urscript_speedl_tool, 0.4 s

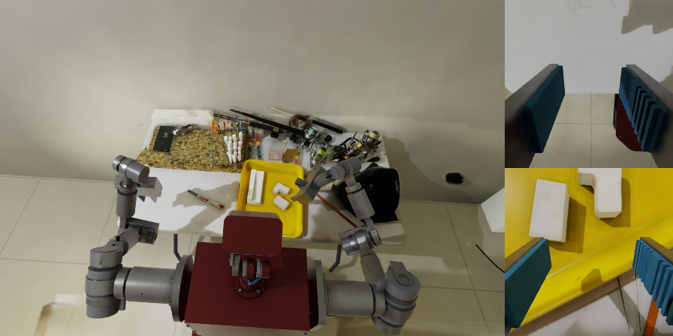R 219 1120 635, -30 92 25, 54 -5 84, 58. L -386 1059 568, 1 99 13, 100 0 -6, 38. Camera 1211, 2 83 56, 100 -2 0

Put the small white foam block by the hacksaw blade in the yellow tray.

speedl(in_tool([-0.141, 0.224, -0.050, 0.00, 0.05, -0.65]), a=5) # right
rq_move(53) # right
speedl(in_tool([0.000, 0.000, 0.000, 0.00, 0.00, 0.00]), a=5) # left
rq_move(122) # left
